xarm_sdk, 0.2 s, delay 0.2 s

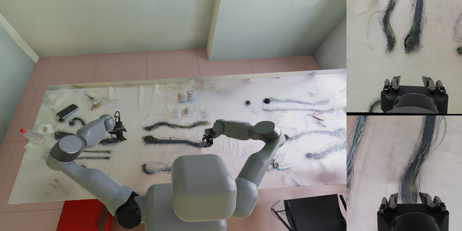R 448 -207 20, -4 24 -97, 99 16 0, 56. L 492 368 176, 14 -17 -98, -99 -4 -13, 60. Camera -29 26 1393, 48 -1 -88, -6 -100 -2
right.set_servo_cartesian([447.8, -207.4, 19.6, 179.8, -14.0, 99.3])
right.set_gripper_position(534)
left.set_servo_cartesian([491.9, 367.6, 175.7, -172.2, -10.1, -88.8])
left.set_gripper_position(569)

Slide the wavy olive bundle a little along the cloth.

right.set_servo_cartesian([448.7, -206.3, 9.6, 179.7, -14.1, 99.5])
right.set_gripper_position(546)
left.set_servo_cartesian([491.9, 367.8, 175.8, -172.2, -10.2, -88.9])
left.set_gripper_position(565)
